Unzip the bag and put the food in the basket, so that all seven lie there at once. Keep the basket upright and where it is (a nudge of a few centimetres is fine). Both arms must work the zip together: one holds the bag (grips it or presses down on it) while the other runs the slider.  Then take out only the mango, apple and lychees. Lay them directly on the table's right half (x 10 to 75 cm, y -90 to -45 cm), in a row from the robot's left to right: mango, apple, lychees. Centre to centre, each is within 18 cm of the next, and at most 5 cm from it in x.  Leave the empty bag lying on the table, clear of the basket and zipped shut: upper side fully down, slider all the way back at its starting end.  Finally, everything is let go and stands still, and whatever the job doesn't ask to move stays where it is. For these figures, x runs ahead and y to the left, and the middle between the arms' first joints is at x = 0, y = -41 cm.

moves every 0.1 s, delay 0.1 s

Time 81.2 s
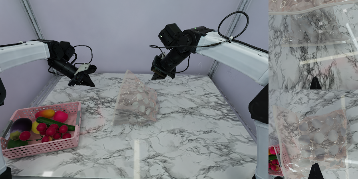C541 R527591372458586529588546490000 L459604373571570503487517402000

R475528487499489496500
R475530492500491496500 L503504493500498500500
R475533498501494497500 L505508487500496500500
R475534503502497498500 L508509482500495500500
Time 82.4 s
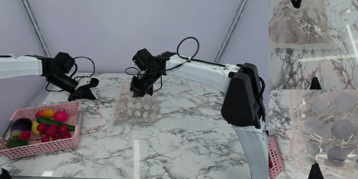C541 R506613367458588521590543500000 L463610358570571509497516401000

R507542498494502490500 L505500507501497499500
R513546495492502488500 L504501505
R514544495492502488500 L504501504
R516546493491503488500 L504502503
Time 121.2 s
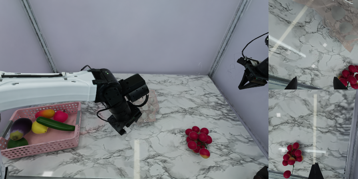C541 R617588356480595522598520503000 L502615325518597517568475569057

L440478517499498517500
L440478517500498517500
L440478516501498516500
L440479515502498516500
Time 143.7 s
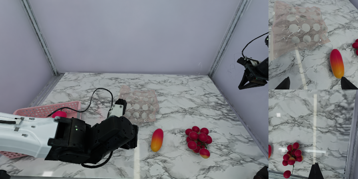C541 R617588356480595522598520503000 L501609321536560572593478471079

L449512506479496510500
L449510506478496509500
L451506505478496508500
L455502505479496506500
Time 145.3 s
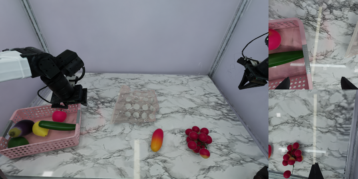C541 R617588356480595522598520503000 L447607343504597525599492515079

L461507497478500504500
L462510497479500503500
L467510495482501502500
L468515497486502500500
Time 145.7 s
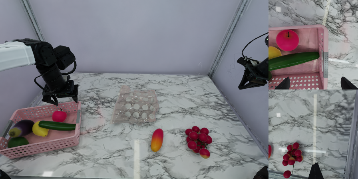C541 R617588356480595522598520503000 L434608348499600510598499522079

L471516497490503499500
L474517498492504498500
L484515495493504498500
L489519494493504498500
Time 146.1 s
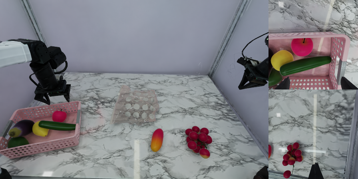C541 R617588356480595522598520503000 L424611351498600505597501523079

L492521493493504498500
L490522494493503498500
L490521494493503498500
L492519494494503498500
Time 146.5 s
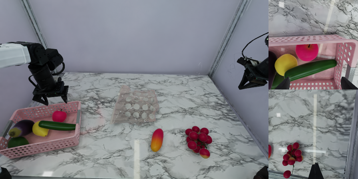C541 R617588356480595522598520503000 L420614352497600504598502522079

L495517493494503497500
L495516492494502497500
L495516492494502497500
L495517492494502497500
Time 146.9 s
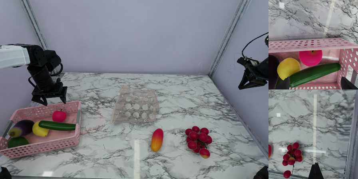C541 R617588356480595522598520503000 L417616353497600504598502521079

L497515491494502497500
L500514490494502497500
L501512489493501497500
L503511488493501497500
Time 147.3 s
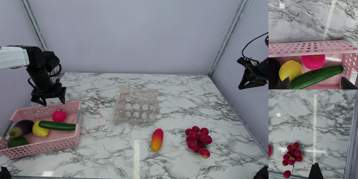C541 R617588356480595522598520503000 L416617354497600505598502521079

L503511488493501497500
L503510488494501497500
L502509488494501498500
L501506490495501498500
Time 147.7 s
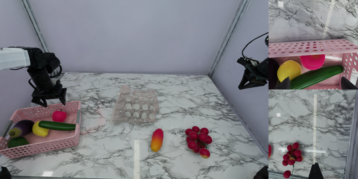C541 R617588356480595522598520503000 L416619353499600502598501520079

L500502495497501499500
L500500497
L500500497
L500500497
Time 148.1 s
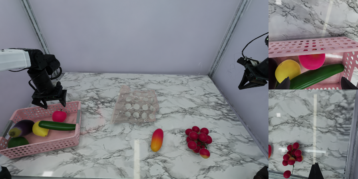C541 R617588356480595522598520503000 L417620352500600500598500519079

L500500498
hold
hold
hold
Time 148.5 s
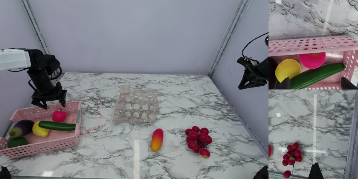C541 R617588356480595522598520503000 L417620351500600499598500519079

hold
L499511499
L497523499
L497532500
L497531506503500500500
L498522512505500500500
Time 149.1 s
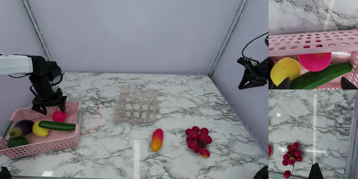C541 R617588356480595522598520503000 L416628347500600493598502519079

L498518514506499500500
L498515514506499500500
L498516512506499500500
L498512511505499500500
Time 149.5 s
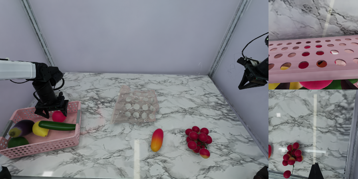C541 R617588356480595522598520503000 L416633348500600495598501519079

L498510510504499500500
L498508511504499500500
L498509510504499500500
L498511508503499500500
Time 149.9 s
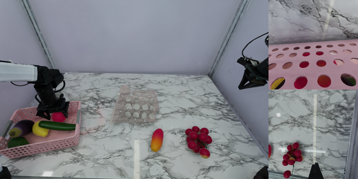C541 R617588356480595522598520503000 L416636348500600496598501519079

L498511508504499500500
L498509509504499500500
L498505509504499500500
L498502510504499500500
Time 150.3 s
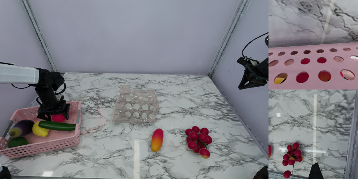C541 R617588356480595522598520503000 L416639348500600496598501519079

L498501509503499500500
L498501508503499500500
L499501507
L499500507
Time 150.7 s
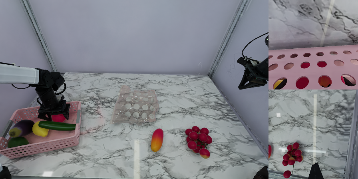C541 R617588356480595522598520503000 L416639348500600496598501519079

L499499505
L499499503
hold
hold
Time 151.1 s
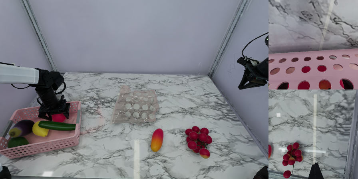C541 R617588356480595522598520503000 L415640350500600498598500520079

L500500501500500500495
L500500500500500500495
L500500500500500500490
L500499501500500500490
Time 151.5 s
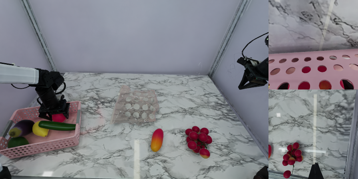C541 R617588356480595522598520503000 L415640350500600498598500520074

L500499500500500500490
L500499500500500500490
L500499501500500500490
L500499500500500500490
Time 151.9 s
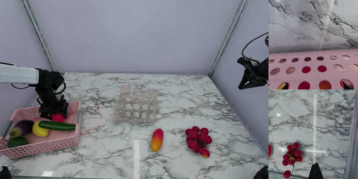C541 R617588356480595522598520503000 L415640350500600498598500520061

L500499500500500500490
L500499501500500500490
L500499501500500500490
L500499501500500500495
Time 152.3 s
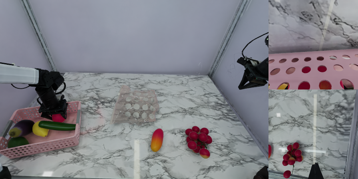C541 R617588356480595522598520503000 L415640350500600498598500520056

L500499502501500500495
L500490502501500500495
L500481502501500500505
L500467502
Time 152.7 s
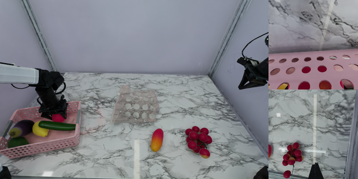C541 R617588356480595522598520503000 L415639350500600498598500520056

L500455501
L500444499
L500436498
L500433496
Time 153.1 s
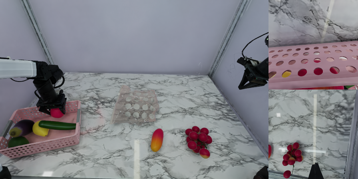C541 R617588356480595522598520503000 L416630352500600498598500520056

L499434493
L499453489
L498472486497500501500
L498486485496500501500
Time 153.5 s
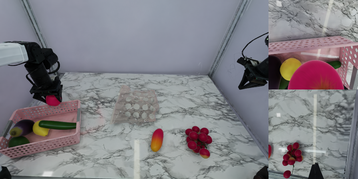C541 R617588356480595522598520503000 L416613354500600501598499520056

L499490489
L500490493
L500491496
L500492497
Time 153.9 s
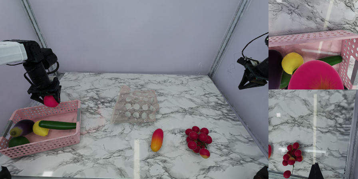C541 R617588356480595522598520503000 L416613351500600497598500520056

L500492499
L500493499
L500496500
hold
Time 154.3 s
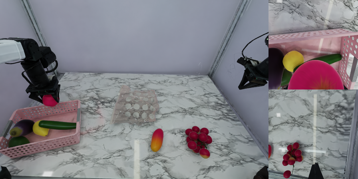C541 R617588356480595522598520503000 L416611351500600499598500520056

hold
L500502501
L500502501
L500502501
L500502501
L500502501
L500502501
L500502501
L500502501
L500502501
L500502501
L500502501
L500502500
hold
L515501496502506499500
L529501491504512498500
L535500488505515498500
L543498484506519497500
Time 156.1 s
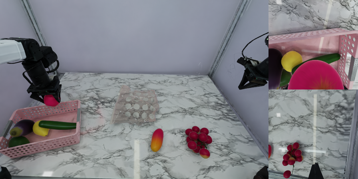C541 R617588356480595522598520503000 L419611350500600499599500516056

L544495484508519496500
L540495485507518496500
L542497484507519495500
L544497485507519495500
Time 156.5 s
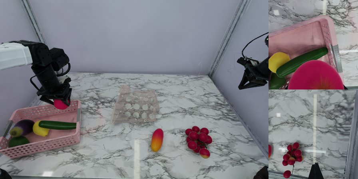C541 R617588356480595522598520503000 L431610346502600505600498497056

L542499485506518495500
L545497484507519494500
L545497484507519494500
L542497485506518494500
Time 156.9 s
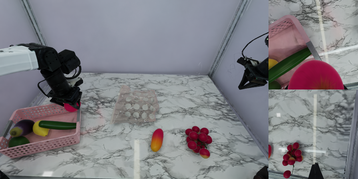C541 R617588356480595522598520503000 L444610343505599510598497479056

L544497485507519494500
L545498485507519494500
L543499485506518494500
L545499485506519494500
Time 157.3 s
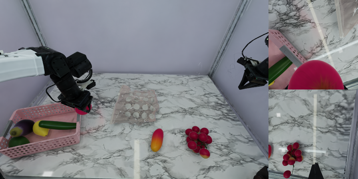C541 R617588356480595522598520503000 L457609339511598514592495462056

L545500486506518494500
L546502487506518494500
L549504488506518495500
L550506490506517495500
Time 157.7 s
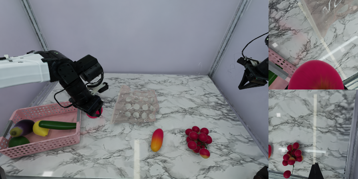C541 R617588356480595522598520503000 L469609335517597517584495446056

L553506492506517495500
L555502494507516494500
L557499497508516493500
L557498497508516493500
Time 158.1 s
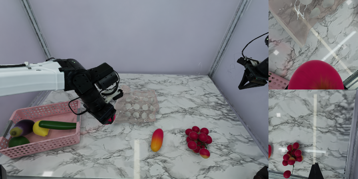C541 R617588356480595522598520503000 L483613331521596516575495434056

L544498498506512495500
L543499498506512495500
L545499497507513495500
L552499496508515494500
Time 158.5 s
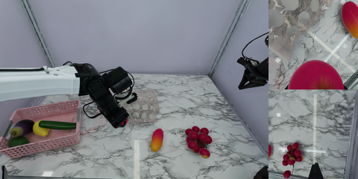C541 R617588356480595522598520503000 L496614330526595517565496424056

L544499496507513495500
L544499495506513495500
L545498496507513495500
L552498495507514494500
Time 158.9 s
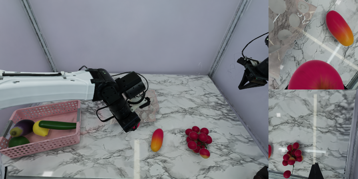C541 R617588356480595522598520503000 L506616328529594517557497418056

L544499494506512495500
L544500493506513495500
L545499494506513495500
L552499494507515494500
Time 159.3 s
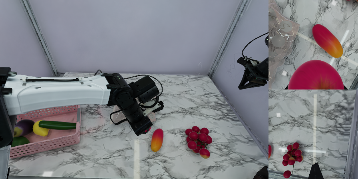C541 R617588356480595522598520503000 L518618326533593517547499412056

L544499493506513495500
L542501491506513495500
L544500491506514495500
L551498491506515494500
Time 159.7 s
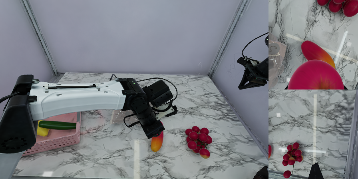C541 R617588356480595522598520503000 L532620325538591517536502407056

L542499490505513496500
L538507488504514498500
L535513488504514499500
L530511490504513498500
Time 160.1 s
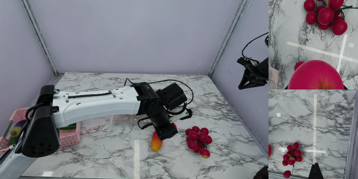C541 R617588356480595522598520503000 L544621325543589517527506404056

L523522490502510499500
L517526490501507500500
L516518492501505498500
L517517494501504496500
